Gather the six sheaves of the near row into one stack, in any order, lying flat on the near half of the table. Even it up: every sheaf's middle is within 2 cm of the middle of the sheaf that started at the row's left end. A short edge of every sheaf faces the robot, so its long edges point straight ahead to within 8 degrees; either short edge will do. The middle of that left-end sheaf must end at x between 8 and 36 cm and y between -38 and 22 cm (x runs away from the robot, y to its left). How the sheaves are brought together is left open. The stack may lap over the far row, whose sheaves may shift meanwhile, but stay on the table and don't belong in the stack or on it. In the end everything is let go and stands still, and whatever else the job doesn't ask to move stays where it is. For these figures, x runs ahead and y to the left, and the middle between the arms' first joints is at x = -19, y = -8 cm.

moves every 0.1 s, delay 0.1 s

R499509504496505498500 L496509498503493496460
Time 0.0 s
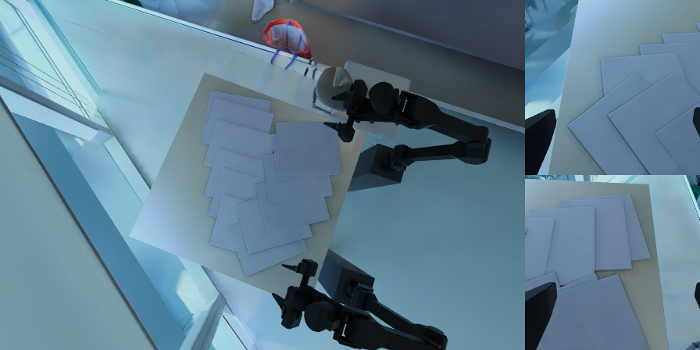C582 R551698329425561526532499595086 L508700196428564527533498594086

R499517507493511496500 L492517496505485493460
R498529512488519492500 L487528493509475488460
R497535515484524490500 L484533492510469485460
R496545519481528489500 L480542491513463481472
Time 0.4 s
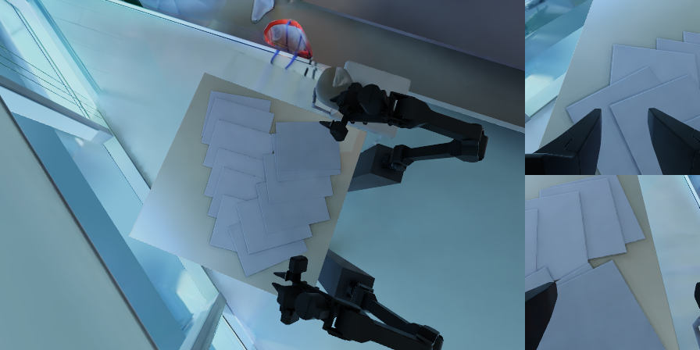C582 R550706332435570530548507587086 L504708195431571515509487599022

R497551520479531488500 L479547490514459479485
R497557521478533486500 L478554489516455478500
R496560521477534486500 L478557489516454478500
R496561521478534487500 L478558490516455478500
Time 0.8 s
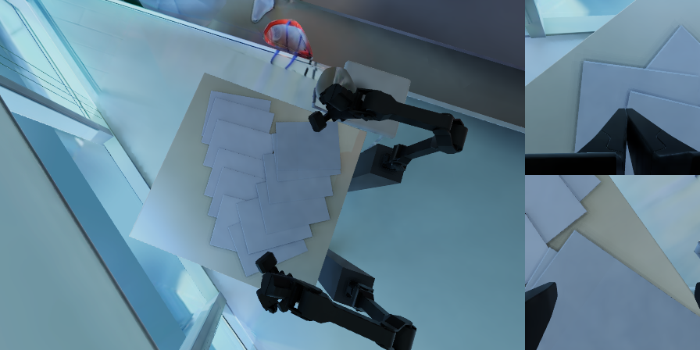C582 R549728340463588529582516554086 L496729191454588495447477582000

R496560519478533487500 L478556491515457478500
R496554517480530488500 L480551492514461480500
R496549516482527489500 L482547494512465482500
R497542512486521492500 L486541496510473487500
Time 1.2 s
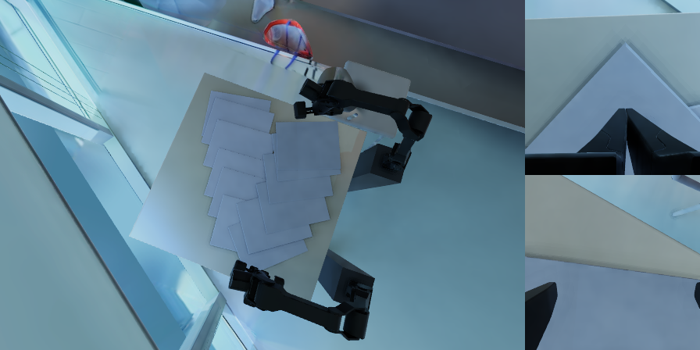C582 R548752348490599512599509509086 L488751187486599495407489534000

R497538509489516494500 L489536496507479490500
R498529505495508497500 L494528498504489495500
R499522502499503500500 L497521499501496499500
R500514500 L499515500
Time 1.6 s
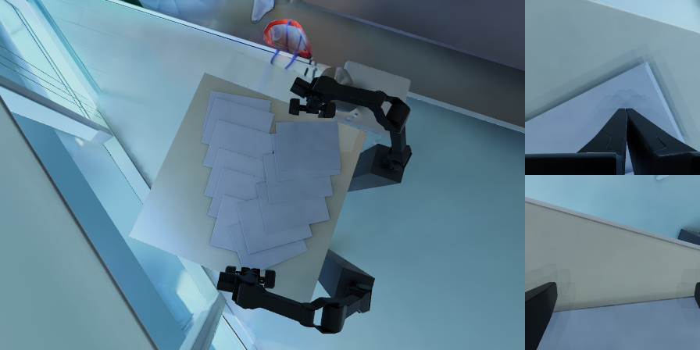C582 R547766350499600500600501490086 L485765186499600501400499509000

R500511500 L499510500
R499507501 L499508500
R500507501 L500509500
R500504500 L499506499
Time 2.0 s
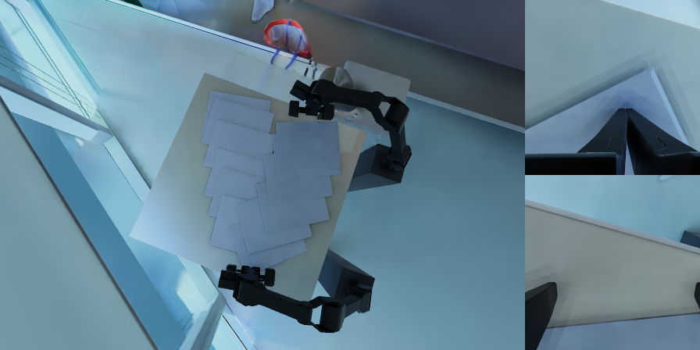C582 R547770350498600500600502490086 L485770186499600501400499509000

R500502499 L499502499
hold
R500502501
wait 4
R500501497499500499500 L499500502
R499499494 L499499505
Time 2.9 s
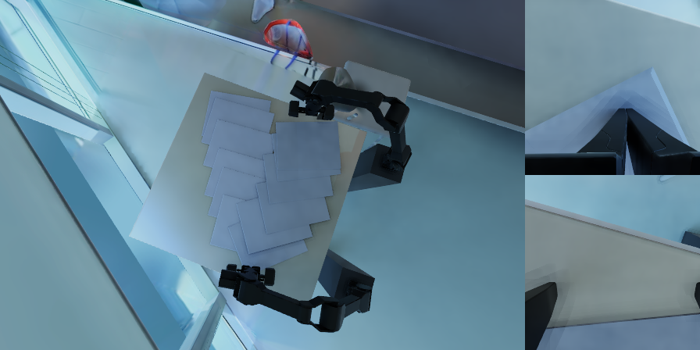C582 R547770350498600501600502490086 L485770186499600501400499510000

R499500492 L499500507
R499502491 L499501508
R499503491 L499502508
R499504491 L499502508
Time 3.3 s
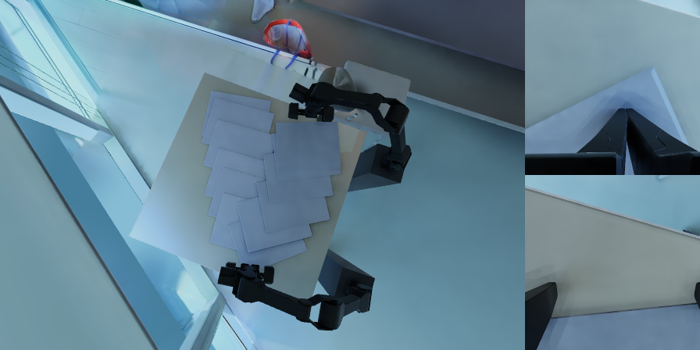C582 R547770348499600501600501491086 L484770188498600500400498510000

R499504491 L499501508
R500504490 L500502508
R499502489 L500502508
R500502488 L500503508
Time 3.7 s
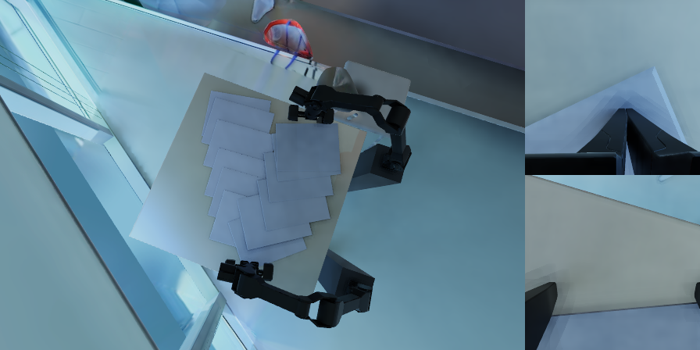C582 R547770346499600502600502491086 L483770191498600500400498510000

R500504489 L499502508
R499502489 L500502509
R499501484 L500503510
R499501486 L500503509
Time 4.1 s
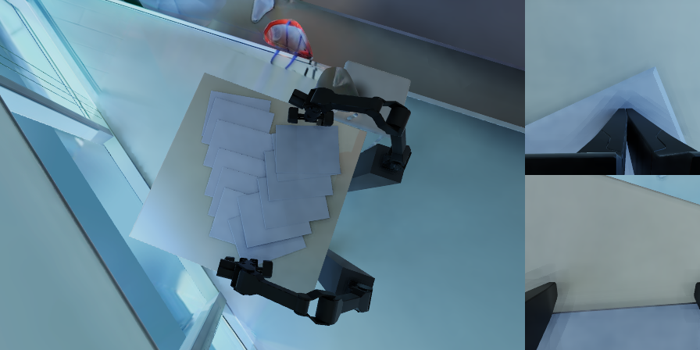C582 R546770343499600502600501491086 L482770193497600500400497510000

R499498482 L500503509
R499500484 L500502508
R499502491 L500502509
R499503492 L500502509
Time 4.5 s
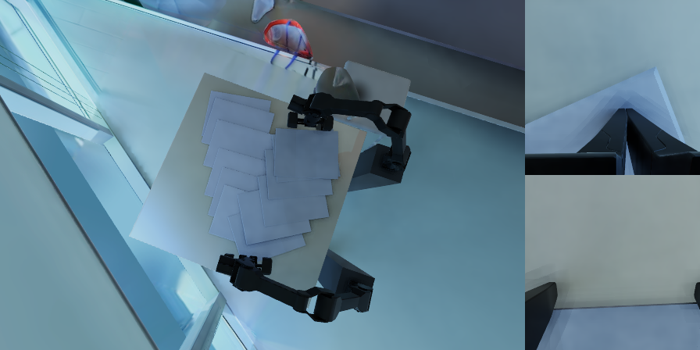C582 R546770338499600500600501491086 L482770196497600500400497510000

R499502491 L500502509
R499502490 L500503509
R499501490 L501502509
R498501485 L501502509
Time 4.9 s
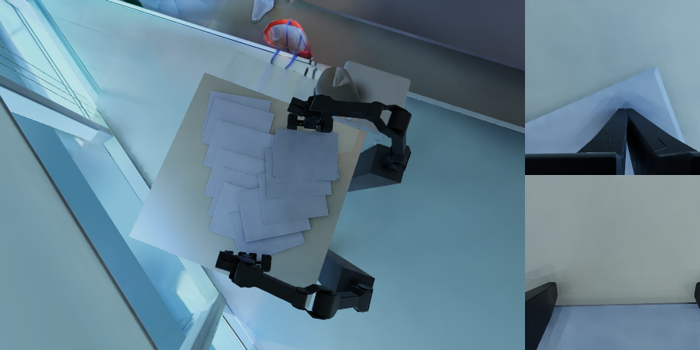C582 R546770337499600501600501491086 L481770199497600500400497510000

R499501487 L500503509
R499503489 L500502509
R499502490 L500503509
R499501486 L500503509
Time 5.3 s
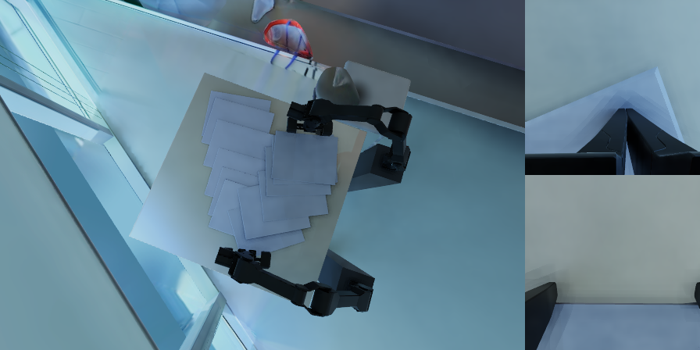C582 R545770333499600501600501491086 L481770202497600500400497510000

R499501488 L500502508
R500504490 L500503508
R498501487 L500502509
R499500488 L500502509
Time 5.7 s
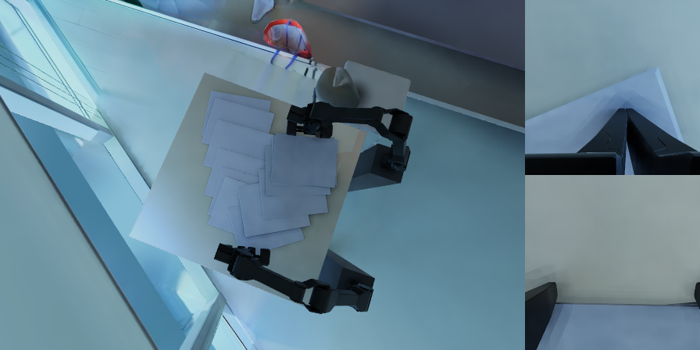C582 R545770330499600502600501491086 L480770205497600500400497510000

R499503489 L500502510
R500505490 L501503509
R498504489 L500503509
R500503489 L500503508
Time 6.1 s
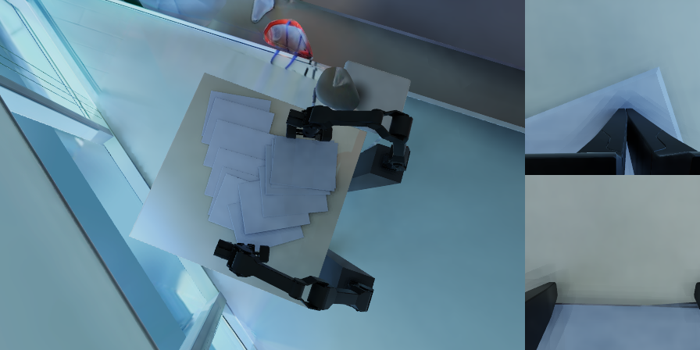C582 R544770327499600502600501491086 L479770208497600500400497510000

R499503482 L500503508
R499502485 L501503509
R499503479497501499500 L501503509
R499502484 L501503509
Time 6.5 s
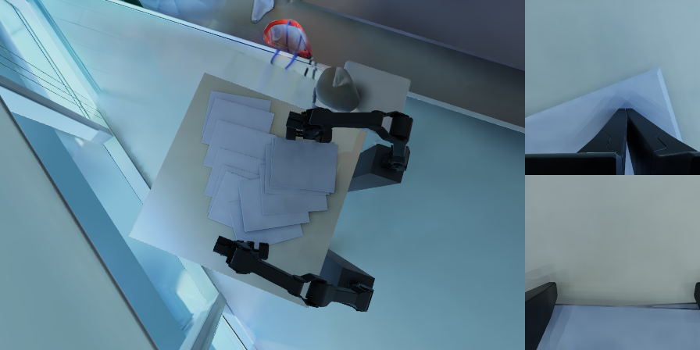C582 R544770325499600503600501491086 L479770210497600500400497510000

R499500482497501500500 L501503509501500498500
R499498486 L500503509
R500501490 L500503509
R499502492 L501503509
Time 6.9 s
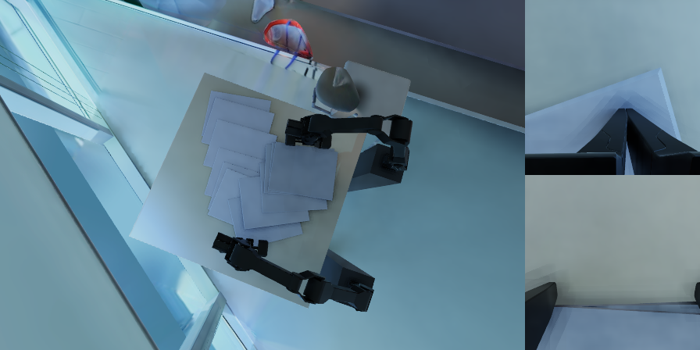C582 R544770319499600501600501491086 L478770213498600500400498509000

R499503492 L501503509
R499501491 L500503508
R498501484 L500502509503500499500
R498501487 L501503510504500499500
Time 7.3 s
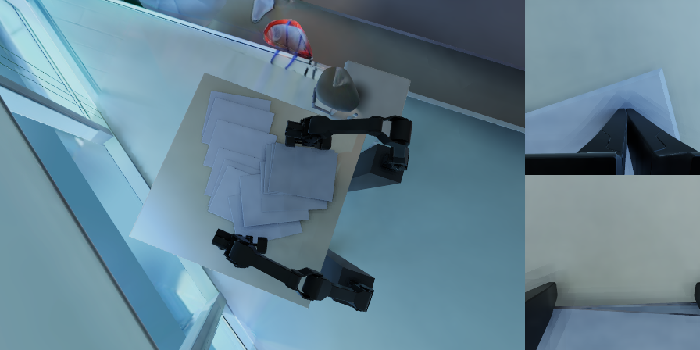C582 R543770317499600502600501491086 L477770216498600501400498509000

R499503489 L501503509506501499500
R499502491 L501503510507501498500
R498501488 L501503509507500498500
R499501488 L501502510506500498500
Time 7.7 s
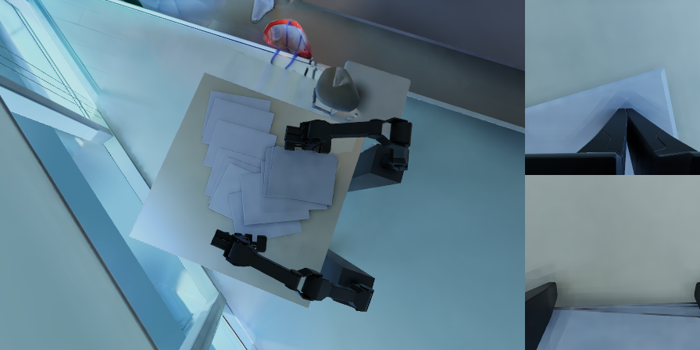C582 R543770314499600502600501491086 L477770219498600508400498509000

R499503489 L501503509507501498500
R499502491 L500503510508501498500
R499501491 L501503509507500498500
R499501490 L501503509505500499500
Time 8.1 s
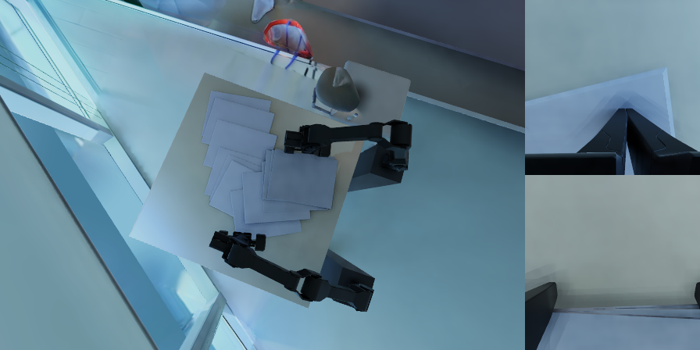C582 R542770311499600502600501490086 L476770222500598518400498509000

R499501493 L502502507503500499500
R499499493 L501502505503500499500
R500500492 L501503506503500499500
R499502492 L501503506503501498500
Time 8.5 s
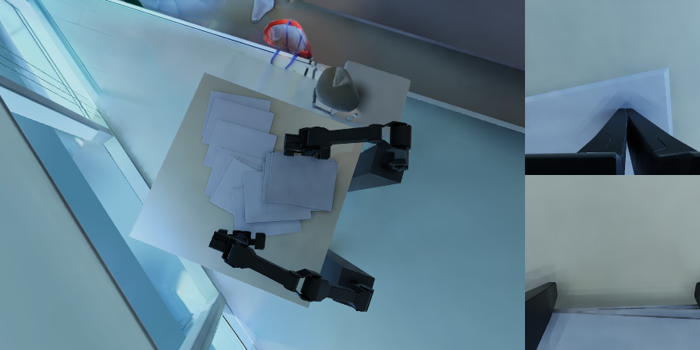C582 R542770308499600501600501490086 L476770224500597523400498509000

R499502494 L501503506504501498500
R499502495 L502502506504500499500
R499501494 L502502505504500499500
R499500494 L501502505503500499500
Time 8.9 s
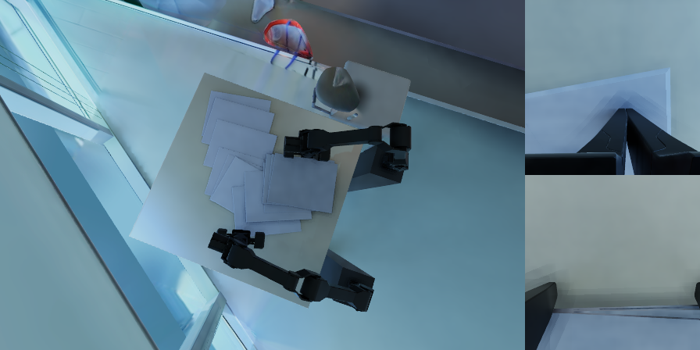C582 R542770306499600502600501490086 L475770226500596527400498508000

R499500494 L501501505503500499500
R499498489 L501502505503500498500
R499499491 L501503505503500498500
R499499496 L502503504503500499500
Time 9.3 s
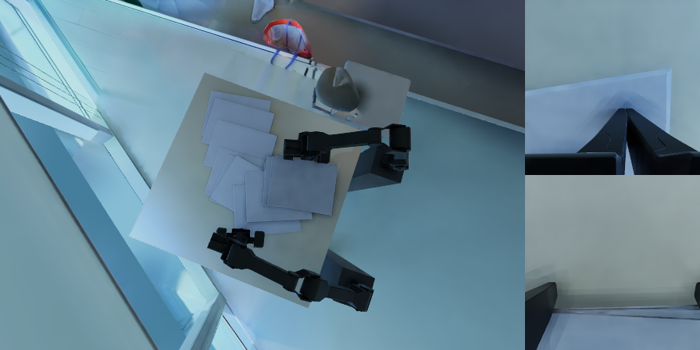C582 R542770304499600501600501490086 L475770227501595532400498508000

R498501497 L502502504
R498503495 L501502505503501499500
R499503495 L501502506503501499500
R499502496 L501502505
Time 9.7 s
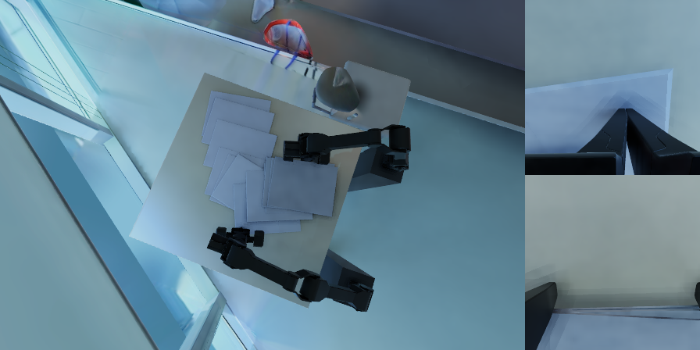C582 R542770303499600501600501490086 L475770229501594535400498508000

R500502496 L502502503
R500501497 L502501502
R500501497 L502502501
R500501497 L502502501
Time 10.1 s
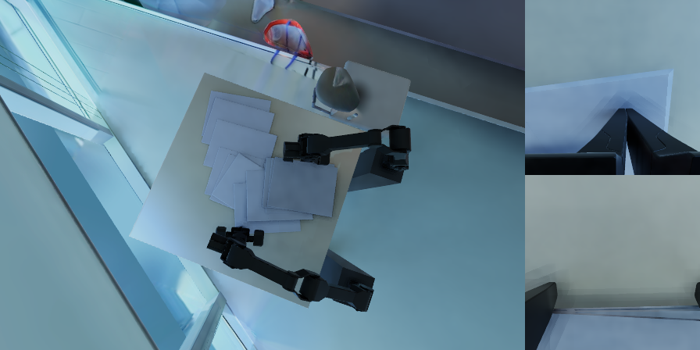C582 R541770303499600502600501490086 L475770229501593536400498508000

R500500500 L500500500
R500500500 L500500500500500500500
hold
hold
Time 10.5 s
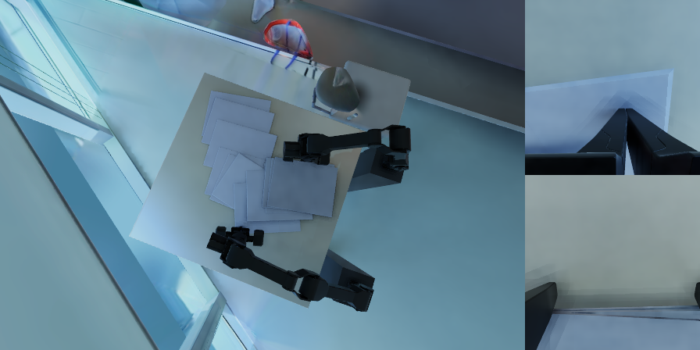C582 R541770302499600501600501490086 L475770229502593536400498508000

hold
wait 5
L500494500500500501500
L500488500501500502500
L506483498498500501540
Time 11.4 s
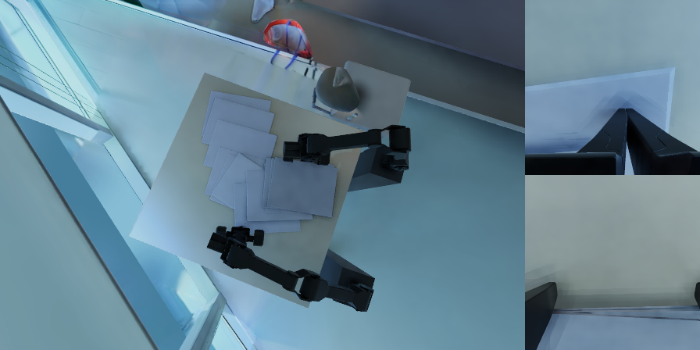C582 R541770302499600501600501490086 L475769230501593536400498509000

L512480495495500499540
L525482489492500500540
L537485485490500501540
L548493479489499502539
